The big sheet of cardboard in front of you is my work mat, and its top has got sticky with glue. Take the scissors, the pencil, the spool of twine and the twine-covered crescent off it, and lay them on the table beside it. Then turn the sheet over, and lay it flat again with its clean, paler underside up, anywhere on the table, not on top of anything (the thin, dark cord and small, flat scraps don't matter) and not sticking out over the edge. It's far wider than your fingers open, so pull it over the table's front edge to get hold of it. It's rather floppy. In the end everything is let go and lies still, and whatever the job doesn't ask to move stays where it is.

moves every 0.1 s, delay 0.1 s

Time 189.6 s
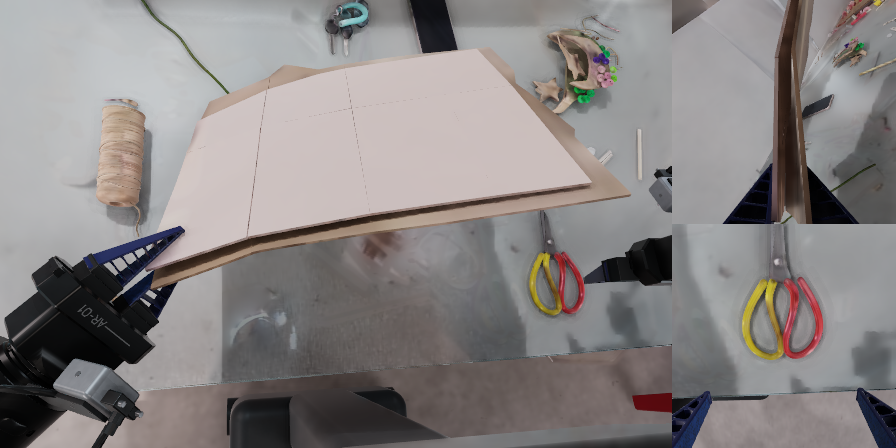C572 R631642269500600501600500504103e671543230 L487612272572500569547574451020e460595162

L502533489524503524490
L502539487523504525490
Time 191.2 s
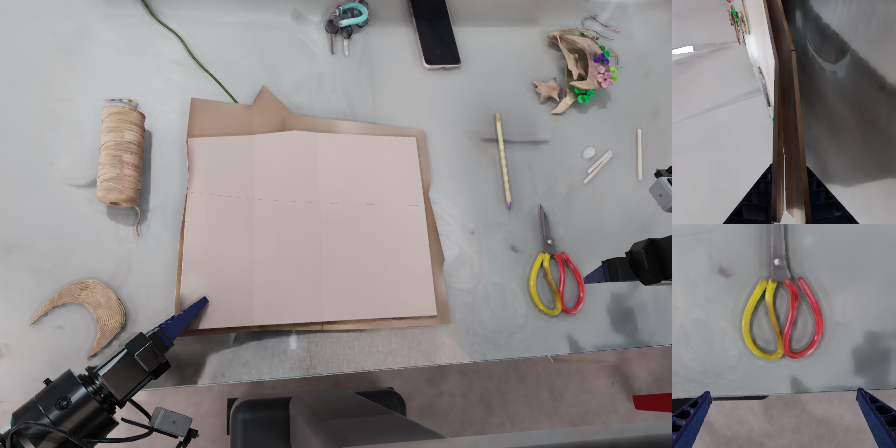C572 R631642269500600501600500504103e671543230 L487663262572523565470595500020e467609169

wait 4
L500500500501500500526
L500500500501500500526
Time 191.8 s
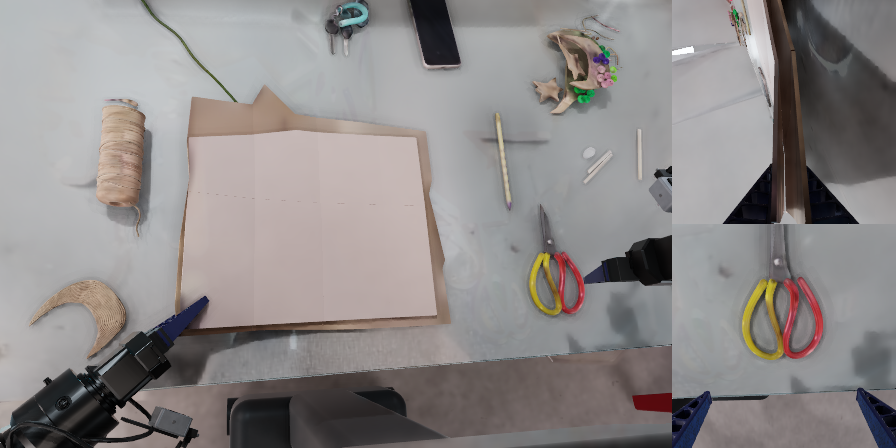C572 R631642269500600501600500504103e671543230 L488663262572523565470595500022e467609169

L500500500500500499520
hold
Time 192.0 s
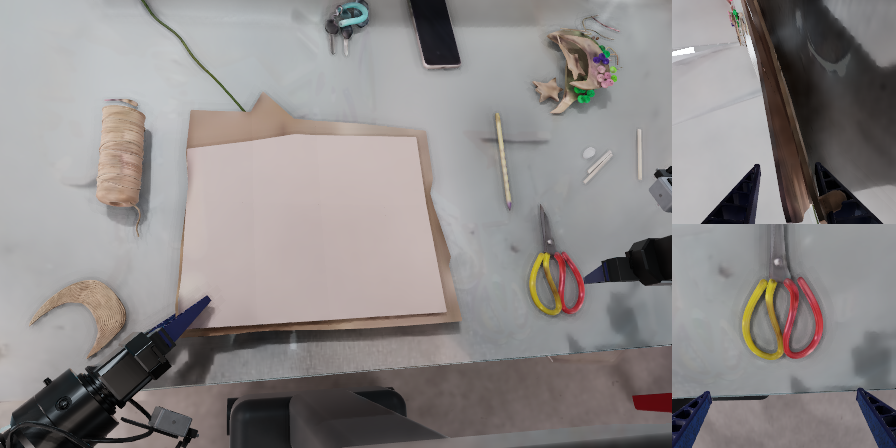C572 R631642269500600501600500504103e671543230 L488663262572523565470595500043e467609169

hold
hold
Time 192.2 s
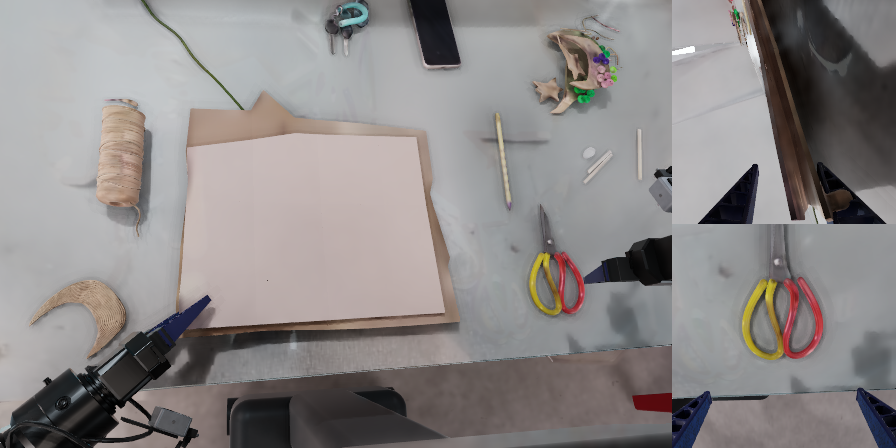C572 R631642269500600501600500504103e671543230 L487663262572523565470595500044e467609169

hold
L493502494
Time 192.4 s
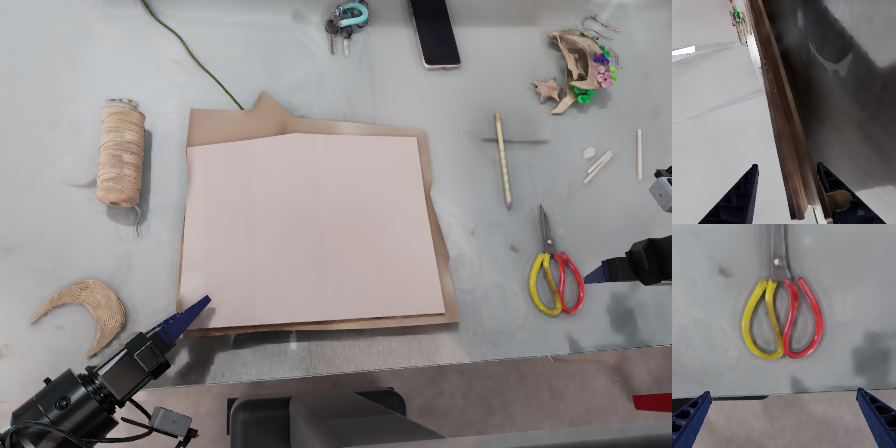C572 R631642269500600501600500504103e671543230 L487663262573523565470595500044e467609169

L486503488498500500500
L482506485490498501500
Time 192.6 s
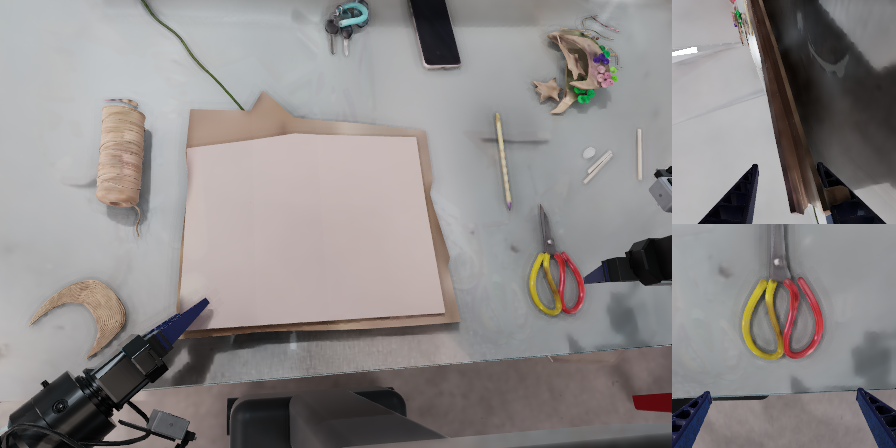C572 R631642269500600501600500504103e671543230 L486663260573522565471596500044e467609169

L482506484484497501500
L482505483483498501500e480472488
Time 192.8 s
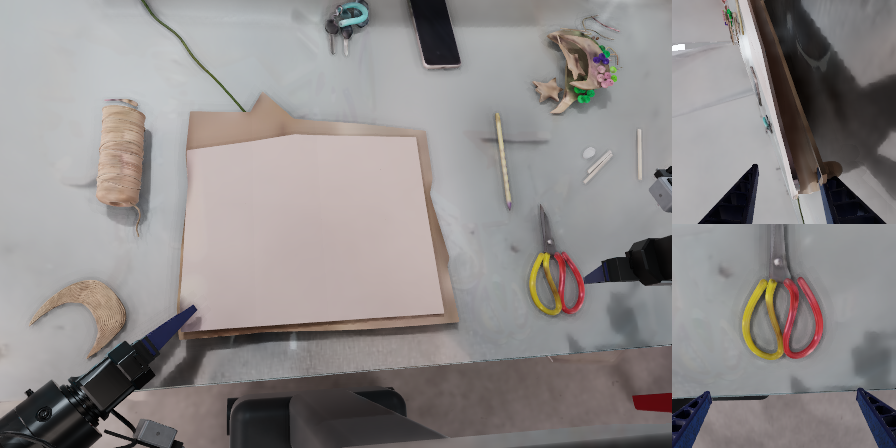C572 R631642269500600501600500504103e671543230 L482664258572528564470595491044e464606167

L482504483484498500500e478472491
L482501479491499500500
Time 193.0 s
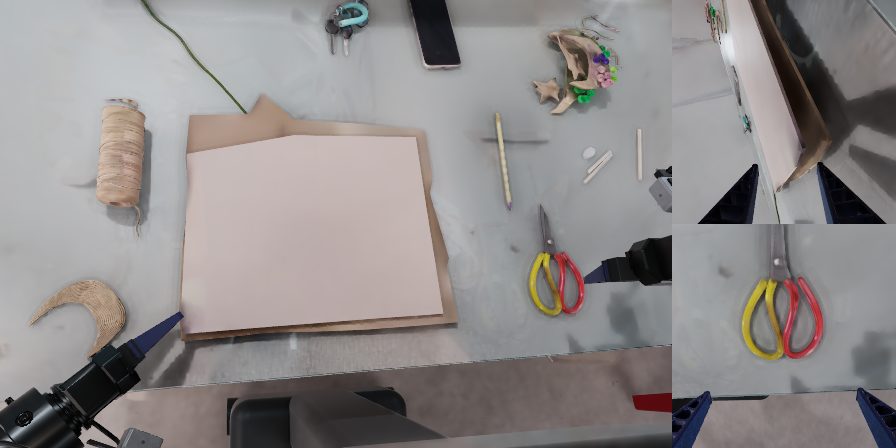C572 R631642269500600501600500504103e671543230 L478665255570536561470593479044e460601165

L479498478
L474480477499499501538
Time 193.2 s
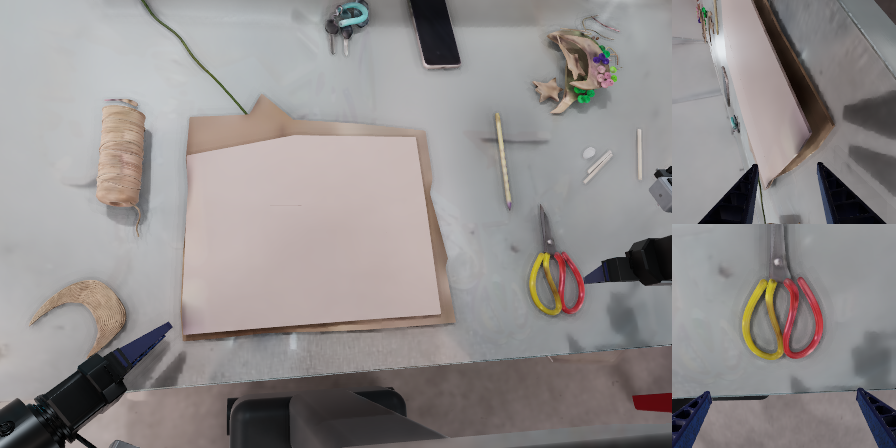C572 R631642269500600501600500504103e671543230 L474665251570539560470592475044e458597164

L473461477499499501538
L479460480499500500540e488461487
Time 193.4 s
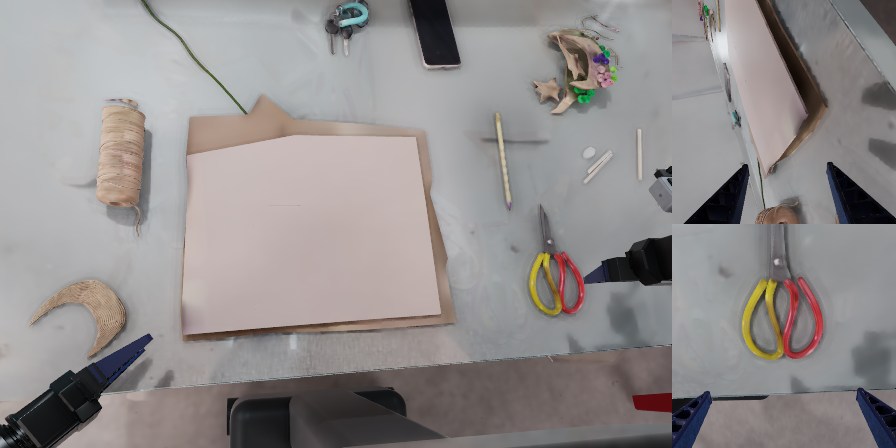C572 R631642269500600501600500504103e671543230 L469659246570539560470592475068e456593162

L485467485499501500527e488465491
L493484490499501501515
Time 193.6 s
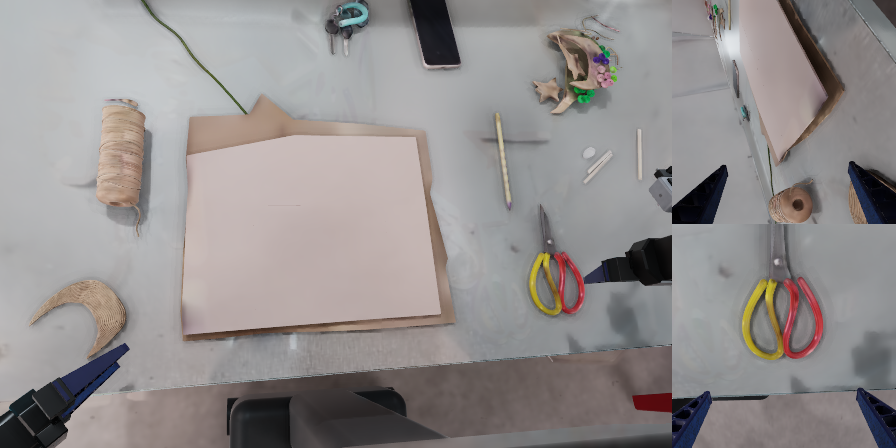C572 R631642269500600501600500504103e671543230 L465651243570539560470592474094e454586160

L498496496
hold
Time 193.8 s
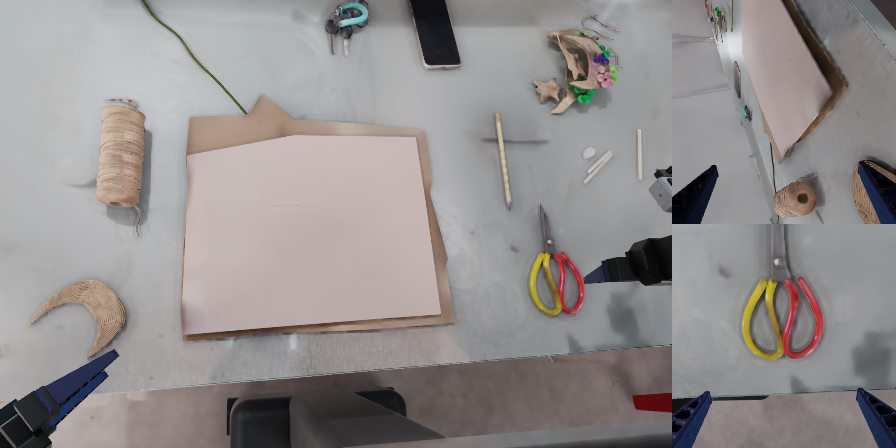C572 R631642269500600501600500504103e671543230 L464648242570540559470592474103e453582159

hold
hold
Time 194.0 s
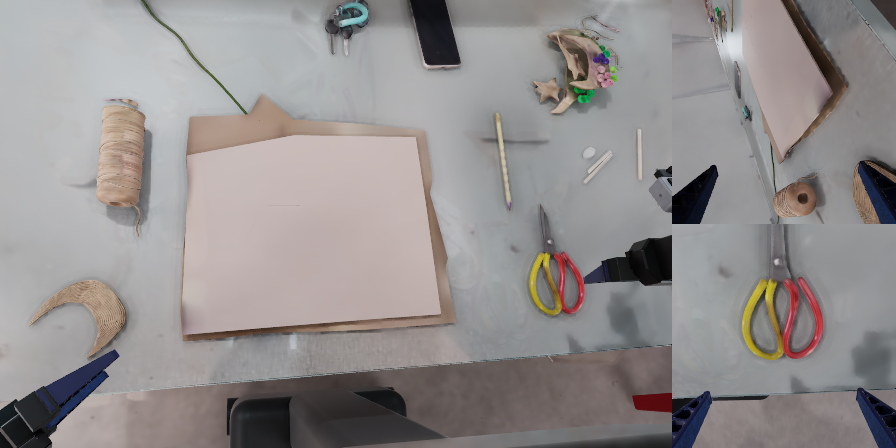C572 R631642269500600501600500504103e671543230 L464648242570540559470592474103e453582159

hold
hold
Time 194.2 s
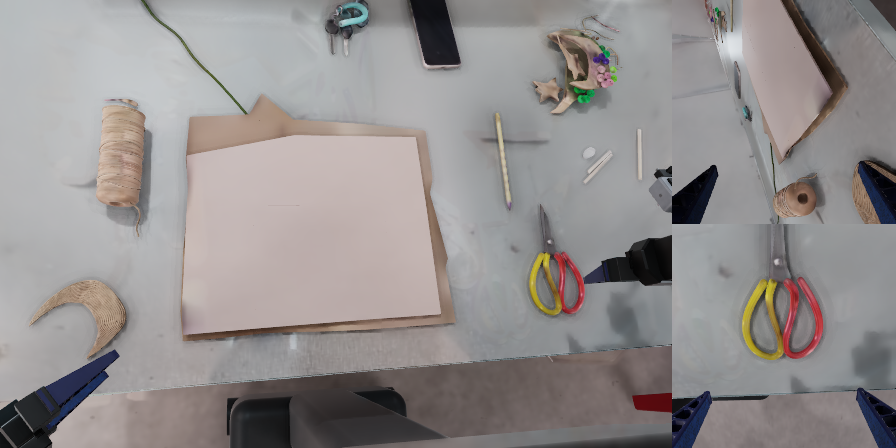C572 R631642269500600501600500504103e671543230 L464648242570540559470592474103e453582159

hold
hold
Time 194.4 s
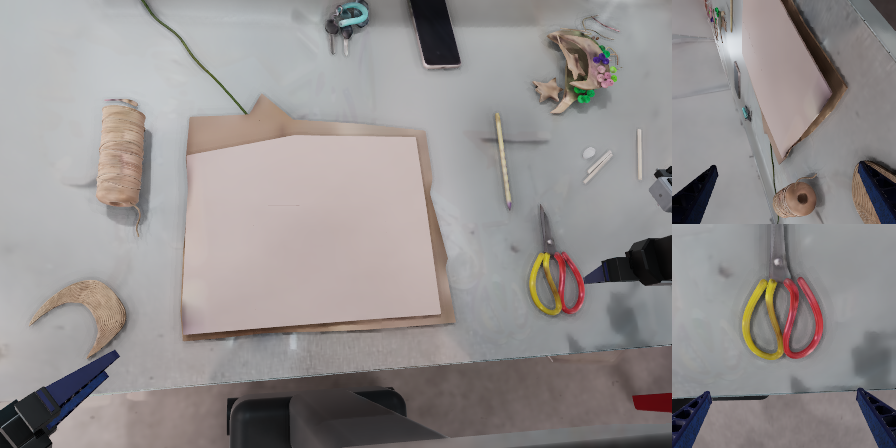C572 R631642269500600501600500504103e671543230 L464648242570540559470592474103e453582159

hold
hold
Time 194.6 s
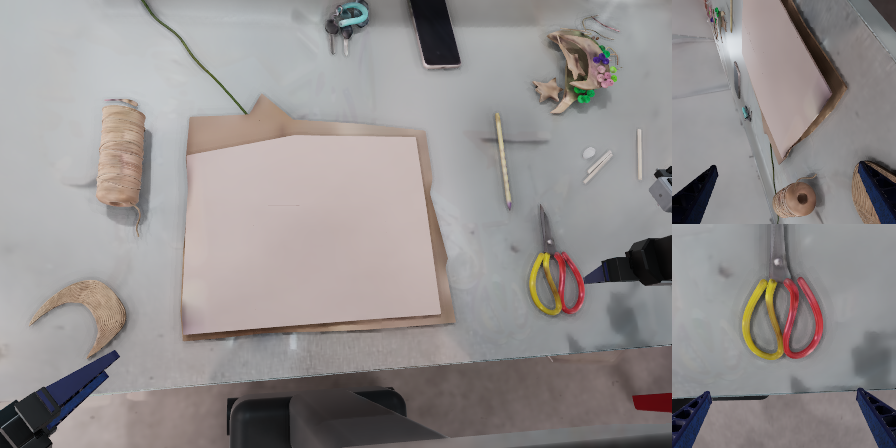C572 R631642269500600501600500504103e671543230 L464648242570540559470592474103e453582159

hold
hold
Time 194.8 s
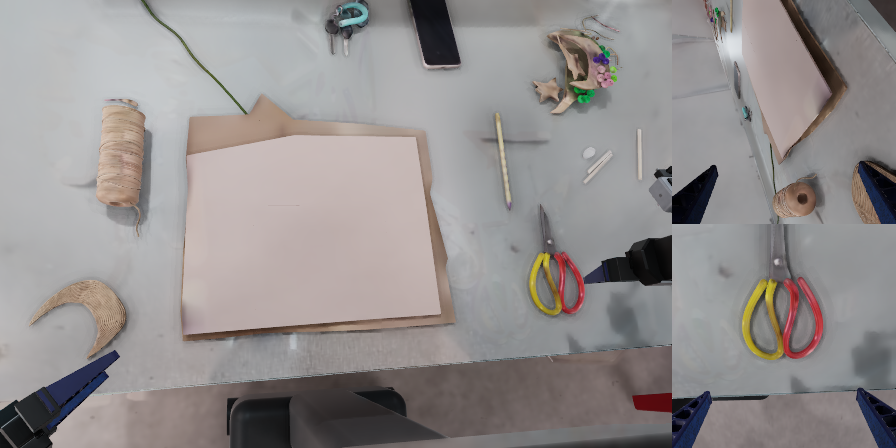C572 R631642269500600501600500504103e671543230 L464648242570540559470592474103e453582159

hold
hold
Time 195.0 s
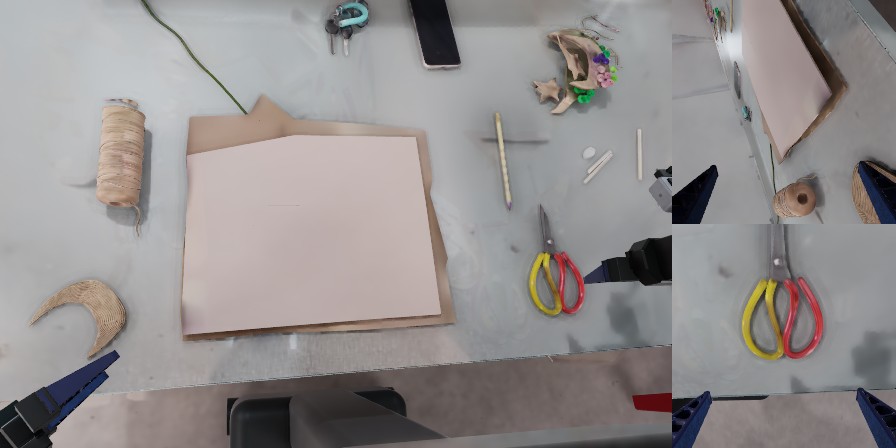C572 R631642269500600501600500504103e671543230 L464648242570540559470592474103e453582159

done
